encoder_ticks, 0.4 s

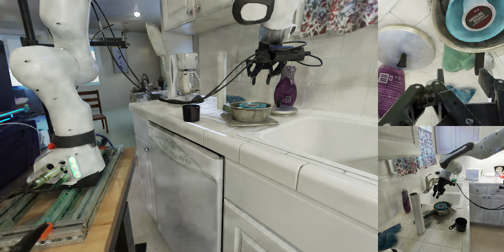R joints -16 18 14 -101 35 122 -96, 672 77 149, 15 54 -83, -97 24 -1, 46. Camera 285 -617 198, 13 95 -28, 99 -15 -3
1863,2258,2210,899,2447,3433,953,46

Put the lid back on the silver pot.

2039,2443,2132,1173,2249,3484,1401,46
